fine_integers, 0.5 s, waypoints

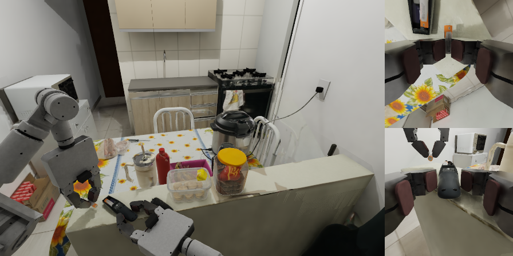R 532 263 20, 54 83 -17, 83 -55 -4, 40. L 559 417 38, 1 0 -100, -89 46 -1, 16. Base. Camera 52 0 666, 88 0 -48, 0 -100 0
53170,26268,2009,-17899,-9278,-14736,3981,55940,41679,3795,-16377,26770,-67,1611,0,0,0

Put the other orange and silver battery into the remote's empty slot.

53161,26277,2012,-17897,-9281,-14736,3919,58163,39711,5988,-15181,26214,1113,1569,1,0,11
